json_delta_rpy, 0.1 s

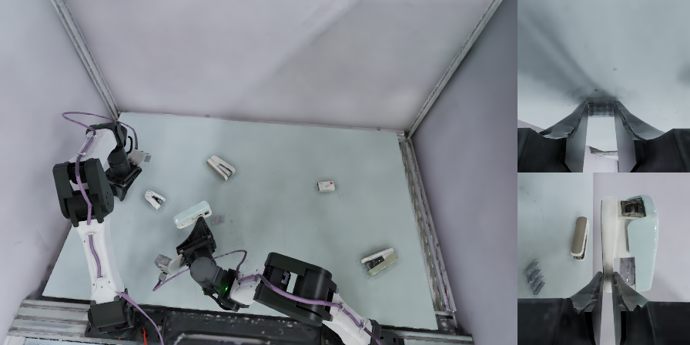R 269 148 105, 84 54 -10, 10 3 99, 9. L 387 449 13, -16 7 -98, -35 -94 -1, 23. Camera -84 -28 938, 54 2 -84, 7 -100 2

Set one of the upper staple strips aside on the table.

{"right": {"position": {"x": -0.3, "y": 2.4, "z": -0.3}, "rotation": {"roll": -0.3, "pitch": -0.5, "yaw": 0.0}, "grip": 0.00}, "left": {"grip": 0.00}}
